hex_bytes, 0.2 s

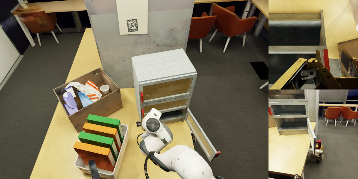R 4 1050 648, -9 82 56, -98 1 -18, 42. Camera 1389, -5 74 67, 100 7 0

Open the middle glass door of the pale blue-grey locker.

800800800800800800858
